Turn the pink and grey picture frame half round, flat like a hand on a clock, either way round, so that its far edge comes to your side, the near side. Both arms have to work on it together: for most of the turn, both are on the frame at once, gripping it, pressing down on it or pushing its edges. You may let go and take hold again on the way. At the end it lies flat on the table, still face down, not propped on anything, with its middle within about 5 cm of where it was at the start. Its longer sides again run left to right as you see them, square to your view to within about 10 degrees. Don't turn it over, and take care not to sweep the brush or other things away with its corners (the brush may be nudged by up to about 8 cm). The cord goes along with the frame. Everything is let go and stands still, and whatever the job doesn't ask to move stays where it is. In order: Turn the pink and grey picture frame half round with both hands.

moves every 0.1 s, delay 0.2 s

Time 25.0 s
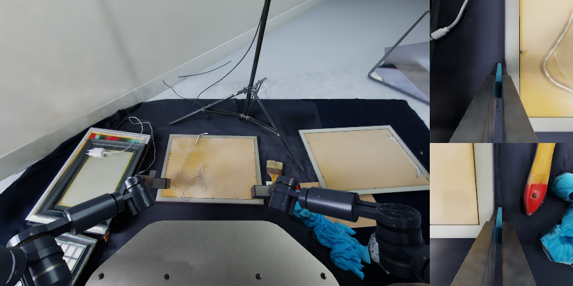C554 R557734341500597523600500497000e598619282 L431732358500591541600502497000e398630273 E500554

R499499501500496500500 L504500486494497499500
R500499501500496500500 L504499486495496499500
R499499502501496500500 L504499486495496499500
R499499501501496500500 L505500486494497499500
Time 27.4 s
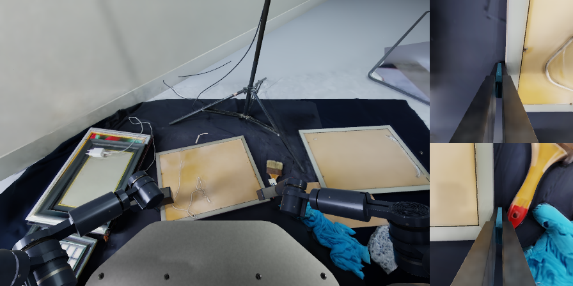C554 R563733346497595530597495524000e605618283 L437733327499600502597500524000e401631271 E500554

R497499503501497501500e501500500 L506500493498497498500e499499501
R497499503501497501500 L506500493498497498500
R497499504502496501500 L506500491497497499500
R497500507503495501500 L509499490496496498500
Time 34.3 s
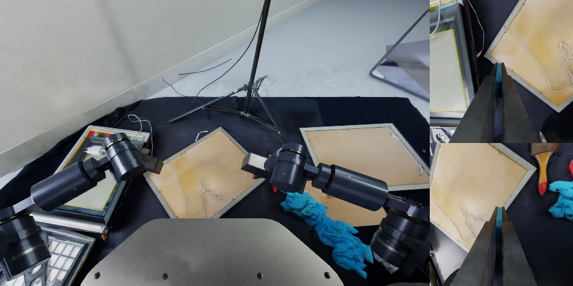C554 R541683343487596525594520472000e609612284 L434682352495595530596513474000e389618280 E500554

R496511495497504502500 L495511507503505502500
R495512495497505502500 L495512507503505502500e502506492
R495511494497505503500 L495512508503505502500e503507491
R495511494497505503500 L495512507503505502500
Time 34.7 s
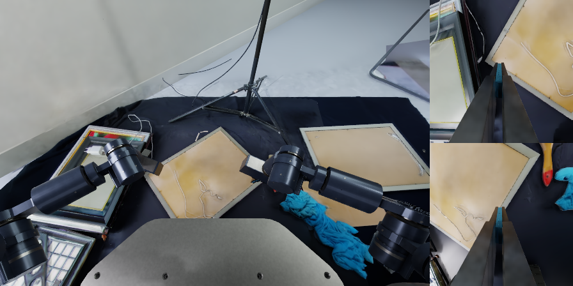C554 R540688341486597522591521466000e607613282 L433686355496594534593516468000e388619279 E500554

R496510495498504502500 L497509506502504501500
R495509495498504502500 L496509506502504501500
R495511495497504502500 L495511507503505502500
R495512494497504502500 L495512507503505502500e501505493
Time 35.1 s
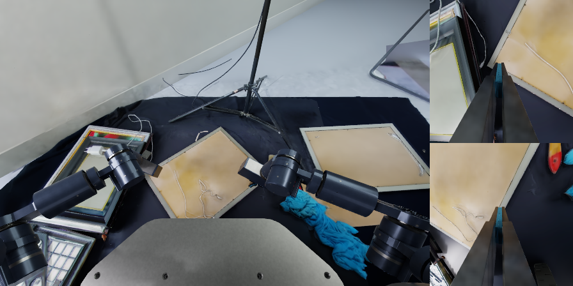C554 R538692338484597519588523459000e606615281 L431691358496592538591519462000e388620276 E500554

R495511494497505502500 L496511507503505502500e502506493
R495511494496505503500 L494512508503505502500
R496509495497504502500 L497509507503504501500
R496509495498504502500 L496509506503504501500
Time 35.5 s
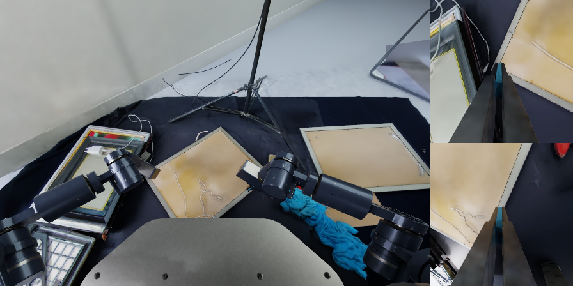C554 R536697336482597516584524452000e604616279 L429695361496590543587524457000e387621274 E500554

R495511495497504503500 L495511507503505502500
R495512494497505503500 L495512507503505502500
R495511494497505502500 L496511507503505502500
R495512494497504502500 L495511507503505502500e502504495
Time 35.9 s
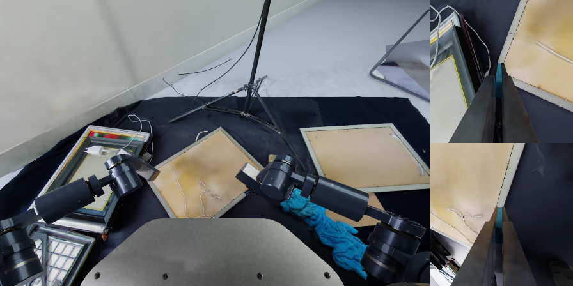C554 R534701334479597513580525445000e602617278 L428699364498588547583528452000e386622274 E500554

R495509496497504502500 L496509507502504501500e503504495
R496509495497504502500 L497510506502504501500
R495511494497505502500 L497510507503505502500
R495512494497505503500 L495511508503505502500
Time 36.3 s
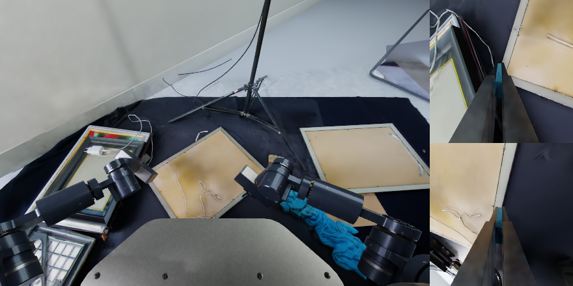C554 R533705332477597510576524440000e600618276 L425704367498586550579532447000e386622273 E500554

R495511495497504503500 L495511508503505501500
R495511494497505502500 L496511508504505502500
R495509495497504502500 L497509506503504502500
R496510495497504502500 L497509506502505501500
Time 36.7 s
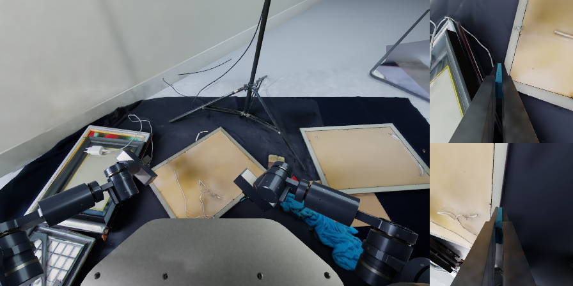C554 R531710330475596508571524434000e599619275 L425708370501584553575535444000e386622273 E500554

R495511495497504502500 L496510507503505501500
R495511494497505503500 L495511508503505502500
R495511494497505503500 L496511507503505502500
R495511494497505502500 L496510508503505502500
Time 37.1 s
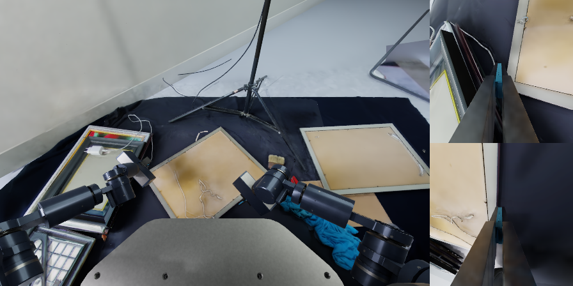C554 R529715327472596505565523428000e596620274 L422713373502582557569540440000e386622273 E500554

R495509495498504502500 L497509506503505502500
R496510499 L500510503
R497513502 L501513500
R498508502e493496505 L502507500e508501500
